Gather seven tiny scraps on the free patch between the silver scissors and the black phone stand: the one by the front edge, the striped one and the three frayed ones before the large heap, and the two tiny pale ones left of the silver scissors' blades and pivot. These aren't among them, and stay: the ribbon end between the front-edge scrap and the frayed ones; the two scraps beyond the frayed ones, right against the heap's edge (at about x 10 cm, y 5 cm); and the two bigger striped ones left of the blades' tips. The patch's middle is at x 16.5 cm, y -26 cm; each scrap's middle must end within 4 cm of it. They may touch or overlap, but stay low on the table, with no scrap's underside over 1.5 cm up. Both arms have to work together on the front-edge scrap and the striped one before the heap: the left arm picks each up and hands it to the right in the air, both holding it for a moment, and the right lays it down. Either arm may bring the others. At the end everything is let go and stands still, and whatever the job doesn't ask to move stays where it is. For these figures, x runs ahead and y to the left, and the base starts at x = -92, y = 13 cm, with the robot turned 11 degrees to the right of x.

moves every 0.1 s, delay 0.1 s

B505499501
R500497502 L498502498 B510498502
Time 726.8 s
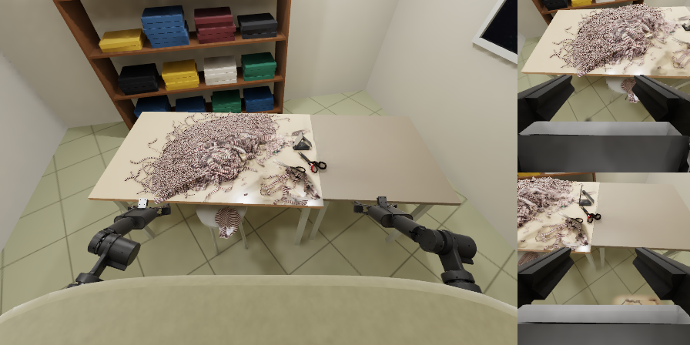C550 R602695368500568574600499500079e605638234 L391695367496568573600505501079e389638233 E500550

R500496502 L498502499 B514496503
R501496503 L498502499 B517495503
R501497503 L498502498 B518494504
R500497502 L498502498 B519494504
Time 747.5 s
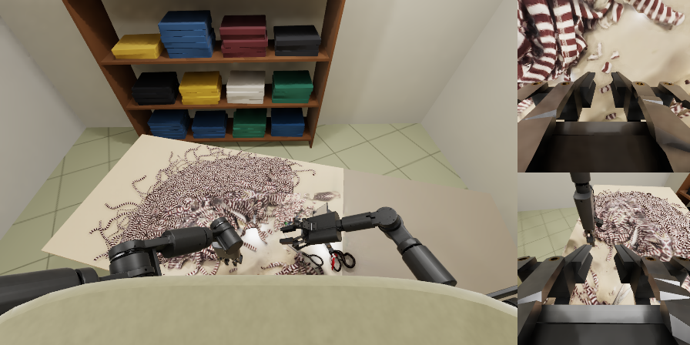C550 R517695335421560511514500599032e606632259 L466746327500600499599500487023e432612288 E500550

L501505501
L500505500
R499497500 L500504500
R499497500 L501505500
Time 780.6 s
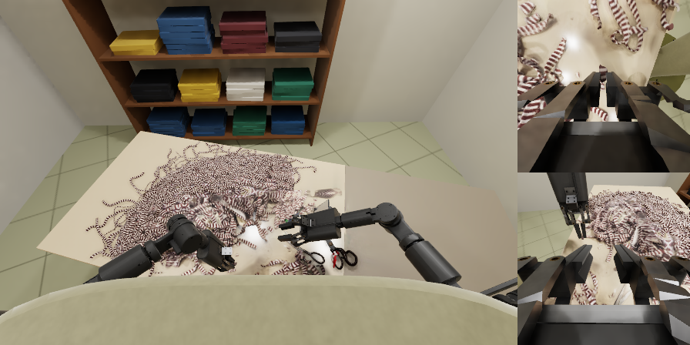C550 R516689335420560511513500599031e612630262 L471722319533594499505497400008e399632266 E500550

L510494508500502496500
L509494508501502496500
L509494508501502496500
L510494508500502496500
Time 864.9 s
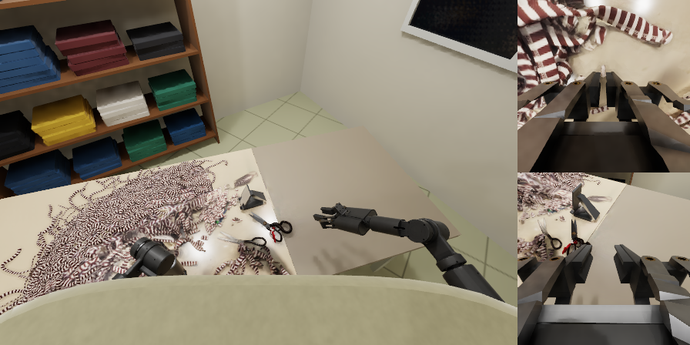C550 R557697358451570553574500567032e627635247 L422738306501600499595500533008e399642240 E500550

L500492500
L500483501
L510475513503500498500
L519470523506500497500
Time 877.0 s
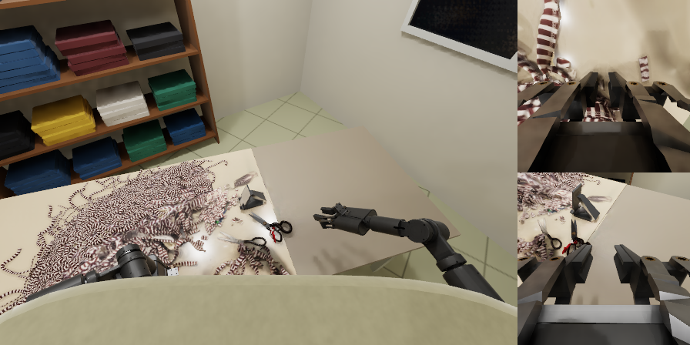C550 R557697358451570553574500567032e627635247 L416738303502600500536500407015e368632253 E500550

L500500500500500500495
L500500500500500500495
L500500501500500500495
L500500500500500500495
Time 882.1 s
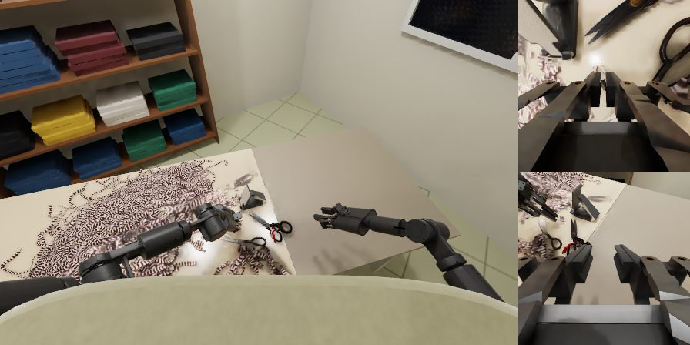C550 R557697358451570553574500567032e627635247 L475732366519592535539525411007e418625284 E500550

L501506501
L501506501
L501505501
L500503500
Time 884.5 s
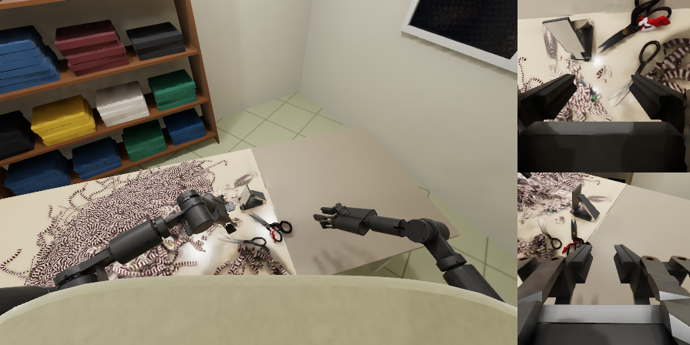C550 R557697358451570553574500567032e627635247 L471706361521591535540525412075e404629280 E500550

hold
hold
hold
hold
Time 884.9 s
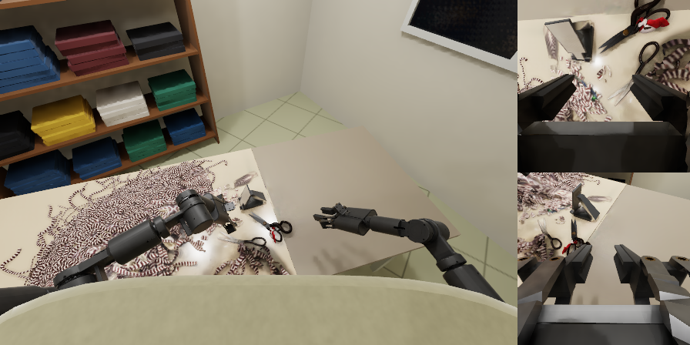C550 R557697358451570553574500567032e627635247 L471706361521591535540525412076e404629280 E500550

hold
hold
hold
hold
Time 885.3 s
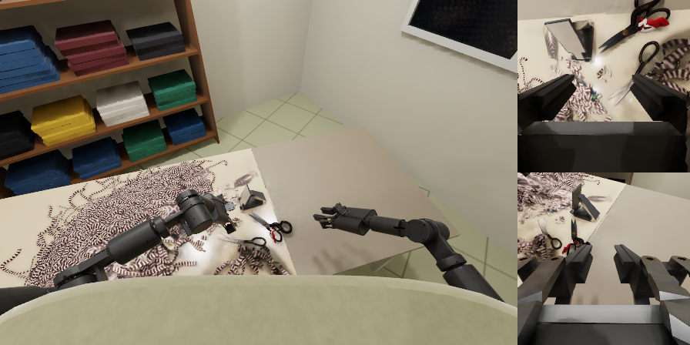C550 R557697358451570553574500567032e627635247 L471706361521591535540525412076e404629280 E500550

hold
hold
hold
hold
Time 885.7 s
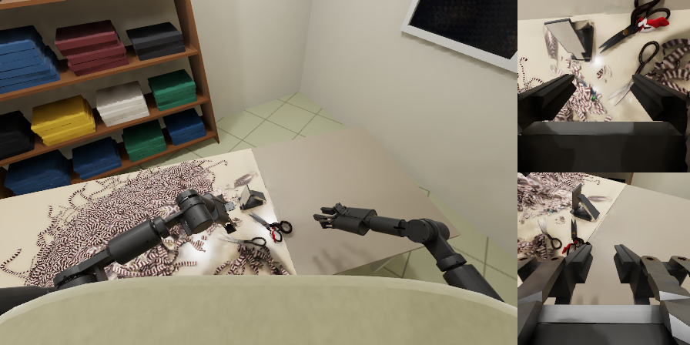C550 R557697358451570553574500567032e627635247 L471706361521591535540525412076e404629280 E500550

done
